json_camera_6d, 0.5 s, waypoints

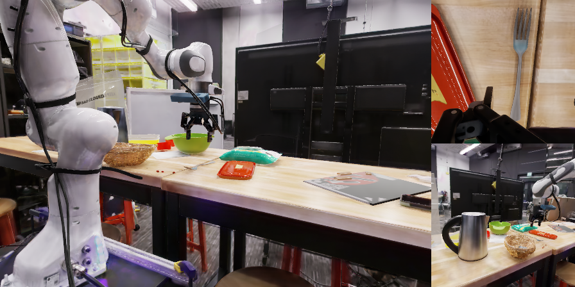R -64 -9 983, -4 99 17, -88 -11 47, 89. Camera 238, 1 -99 -15
{"arm": {"position": [-0.064, -0.009, 0.983], "rotation": [-0.481, 0.128, -0.867, -0.876, -0.111, 0.469], "gripper": 0.089}}

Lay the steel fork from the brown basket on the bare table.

{"arm": {"position": [-0.058, -0.022, 0.982], "rotation": [-0.489, 0.118, -0.864, -0.872, -0.087, 0.481], "gripper": 0.089}}
